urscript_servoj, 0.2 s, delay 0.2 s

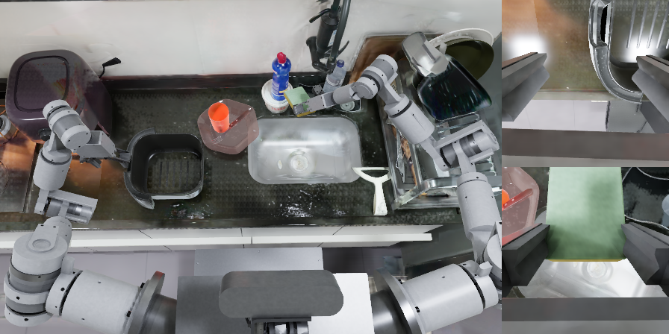R joints 157 -65 -126 -74 55 89 28, 598 -155 183, 34 30 -89, 37 -91 -16, 62. L joints 50 69 -83 -111 -49 139 -51, 392 468 205, -1 -1 -100, -1 -100 1, 74. Camera -14 37 1298, 34 0 -94, -1 -100 0
servoj([2.7352, -1.1406, -2.1939, -1.2975, 0.9573, 1.5538, 0.4959]) # right
rq_move(41) # right
servoj([0.8667, 1.2035, -1.4451, -1.9403, -0.8555, 2.4223, -0.8832]) # left
rq_move(1) # left

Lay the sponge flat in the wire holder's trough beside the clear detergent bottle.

servoj([2.7185, -1.3006, -2.2418, -1.0676, 0.5863, 1.4337, 0.7483]) # right
rq_move(65) # right
